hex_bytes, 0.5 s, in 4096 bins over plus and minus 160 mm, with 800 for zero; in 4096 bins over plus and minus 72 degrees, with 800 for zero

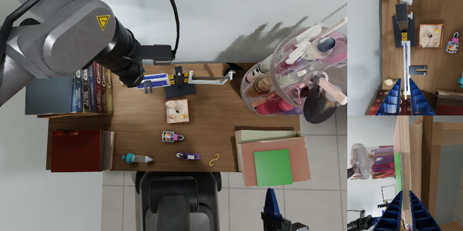R 327 643 -239, 6 21 98, -3 98 -21, 14. L -121 486 164, 15 99 2, 10 1 -99, 15. Camera 700, -5 100 7, 100 5 0

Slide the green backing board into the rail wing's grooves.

77F8308847FF7F5807FFF800800800800800800DC7
